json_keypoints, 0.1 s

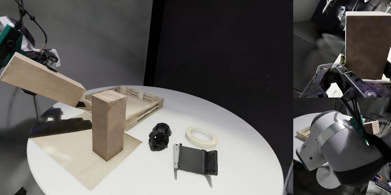R 378 44 182, -25 -96 -8, -49 20 -85, 62. Camera 181 -375 313, 82 45 -36, 51 -85 12
{"arm": {"points": [407.8, 160.3, 192.5, 398.1, 36.2, 217.0, 357.8, 52.7, 147.6]}}

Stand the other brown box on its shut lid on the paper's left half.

{"arm": {"points": [386.7, 166.0, 185.0, 389.2, 44.3, 191.1, 362.8, 49.5, 158.5]}}
